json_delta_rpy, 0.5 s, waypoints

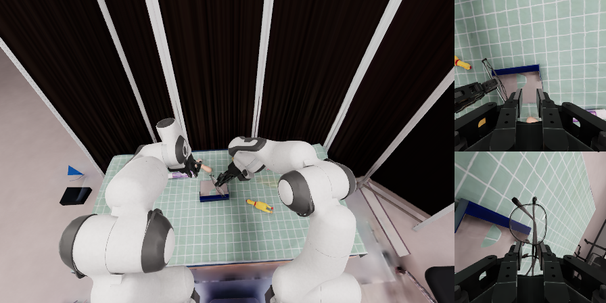R 501 53 138, -24 68 -69, -47 54 70, 21. L 485 173 258, -3 -17 -98, 8 98 -18, 20. Camera -116 9 1125, 65 0 -76, -2 -100 -2

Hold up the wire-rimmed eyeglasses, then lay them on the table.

{"right": {"position": {"x": -32.9, "y": -20.0, "z": 34.5}, "rotation": {"roll": 9.5, "pitch": 13.0, "yaw": -26.1}, "grip": 0.00}, "left": {"position": {"x": 8.1, "y": -36.1, "z": 14.9}, "rotation": {"roll": -3.9, "pitch": 0.4, "yaw": -2.4}}}
